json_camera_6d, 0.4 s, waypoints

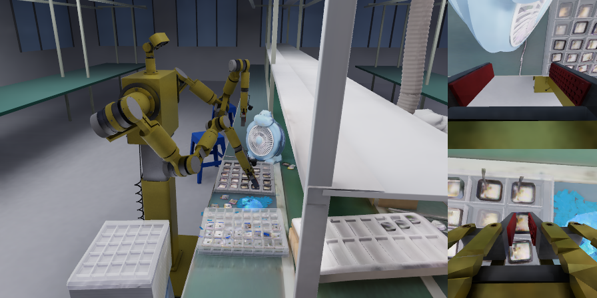R 156 170 1635, 44 85 29, -2 34 -94, 20. L 116 -148 1989, -2 94 34, -12 34 -93, 83. Camera 761, 0 -94 -34
{"right": {"position": [0.156, 0.170, 1.635], "rotation": [0.900, -0.405, -0.163, -0.020, 0.335, -0.942], "gripper": 0.020}, "left": {"position": [0.116, -0.148, 1.989], "rotation": [0.993, 0.058, -0.103, -0.117, 0.339, -0.934], "gripper": 0.083}}

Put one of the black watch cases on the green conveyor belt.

{"right": {"position": [0.165, 0.152, 1.627], "rotation": [0.901, -0.400, -0.166, -0.024, 0.338, -0.941], "gripper": 0.029}, "left": {"position": [0.116, -0.148, 1.989], "rotation": [0.993, 0.060, -0.103, -0.117, 0.338, -0.934], "gripper": 0.083}}
